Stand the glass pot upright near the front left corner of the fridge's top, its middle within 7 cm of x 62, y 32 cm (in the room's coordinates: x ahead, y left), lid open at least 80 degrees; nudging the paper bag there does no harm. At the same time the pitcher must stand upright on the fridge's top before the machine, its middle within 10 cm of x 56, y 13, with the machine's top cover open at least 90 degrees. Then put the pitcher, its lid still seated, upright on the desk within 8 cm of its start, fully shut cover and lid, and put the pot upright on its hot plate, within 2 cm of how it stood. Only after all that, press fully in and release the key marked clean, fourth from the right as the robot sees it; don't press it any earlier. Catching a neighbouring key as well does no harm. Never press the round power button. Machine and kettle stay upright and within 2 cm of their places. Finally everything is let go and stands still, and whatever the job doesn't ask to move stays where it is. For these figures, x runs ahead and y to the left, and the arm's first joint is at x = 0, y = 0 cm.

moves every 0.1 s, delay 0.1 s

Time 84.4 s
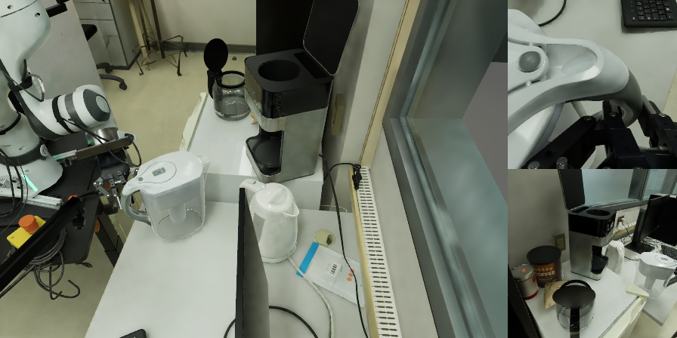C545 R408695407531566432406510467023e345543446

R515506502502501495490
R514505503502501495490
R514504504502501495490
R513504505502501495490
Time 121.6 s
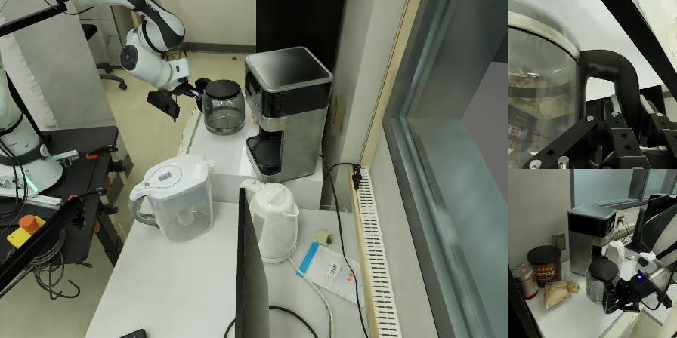C545 R449680523543573553422501563020e354549468

R480479455507499500490
R480480456507499500490
R481480457507499500490
R486480457507499500490
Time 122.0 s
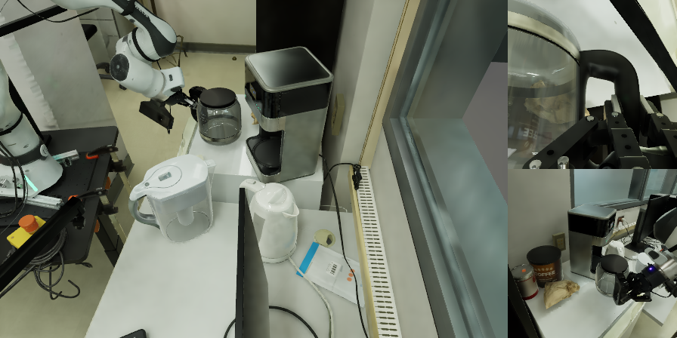C545 R445679508542573553421501561020e350546461

R491480457507499500490
R495481458507499500490
R499482459507499500490
R501483460507499500490
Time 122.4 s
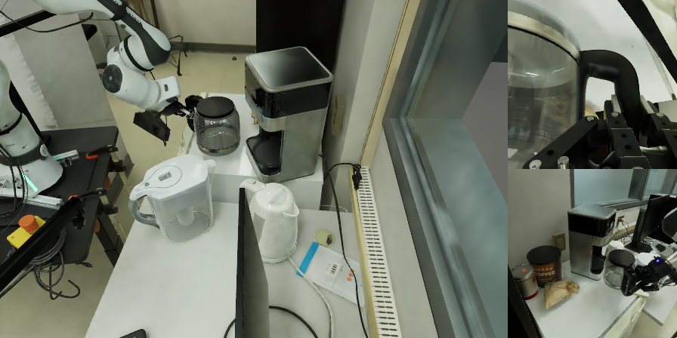C545 R445678494541573554419501559020e347544456

R503484464507500500490
R501484476507500501490
R500485481507500501490
R500485486507500501490
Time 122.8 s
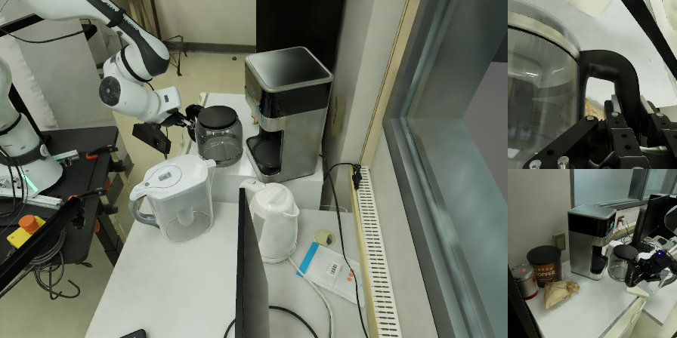C545 R447678481540573555419501558020e347544453

R500485488507500501490
R501485489507501500490
R502485492507501500490
R502486494507501500490
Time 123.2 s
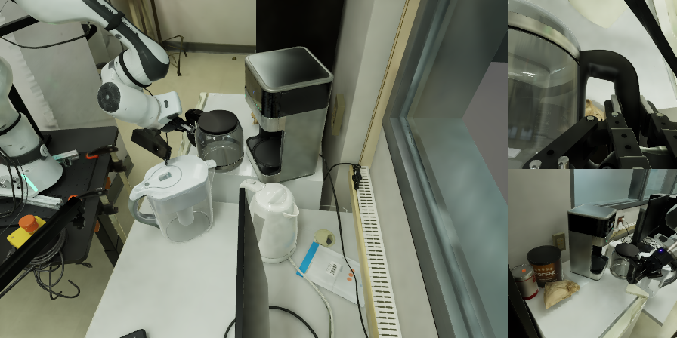C545 R448677476539573556418500557020e347544451

R503486494506501500490
R504486493506502500490
R505486493506502500490
R505487493506502500490
